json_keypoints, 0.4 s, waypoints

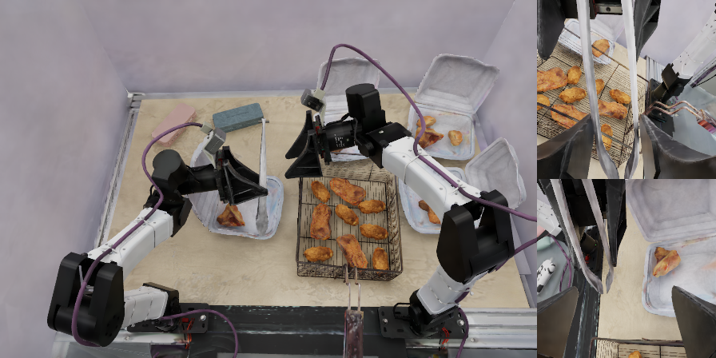R 293 4 277, -12 97 -19, 86 1 -51, 88. L 244 69 264, 16 -99 2, -85 -12 50, 39. Camera -157 3 986, 50 6 -87, 3 -100 -5
{"right": {"points": [307.6, -112.3, 300.6, 246.5, 4.1, 304.6, 339.5, 4.9, 250.2]}, "left": {"points": [224.9, 187.3, 261.4, 218.3, 65.2, 279.0, 268.9, 72.5, 249.1]}}

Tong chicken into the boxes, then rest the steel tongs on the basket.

{"right": {"points": [294.1, -104.3, 310.8, 225.7, 7.7, 320.1, 317.8, 16.7, 265.0]}, "left": {"points": [224.9, 187.4, 261.4, 222.7, 65.8, 276.5, 264.7, 71.9, 251.7]}}
